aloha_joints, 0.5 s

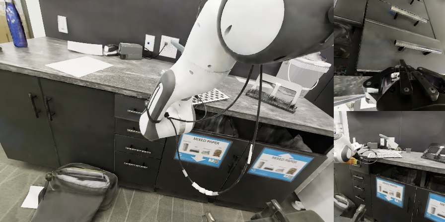R joints 38 52 -16 -111 19 209 8, 715 232 -58, 75 7 -65, -8 100 1, 0. Camera 32 367 358, 82 -24 -52, -18 -97 18
[0.656, 0.914, -0.272, -1.931, 0.326, 3.649, 0.132, 0.00]

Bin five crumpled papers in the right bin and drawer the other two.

[0.667, 0.968, -0.296, -1.853, 0.349, 3.615, 0.134, 0.00]
